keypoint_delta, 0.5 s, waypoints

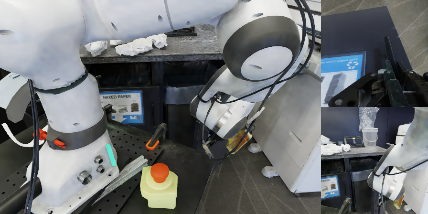R 210 669 665, -22 94 24, -74 0 -67, 13. Camera 339, 0 56 83, 100 0 0

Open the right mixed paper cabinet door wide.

R554498473479500486502500498
